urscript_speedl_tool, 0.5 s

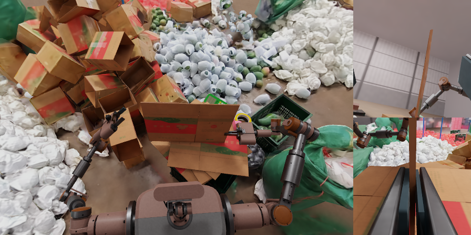R 293 1074 618, -100 4 3, 3 1 100, 3. L -299 903 641, 74 -64 21, 8 -22 -97, 74. Camera 1940, -1 83 57, 100 1 0

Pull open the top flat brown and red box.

speedl(in_tool([0.000, 0.000, 0.000, 0.00, 0.00, 0.00]), a=5) # right
rq_move(255) # right
speedl(in_tool([0.048, 0.057, 0.145, -0.39, -1.00, 0.20]), a=5) # left
rq_move(15) # left
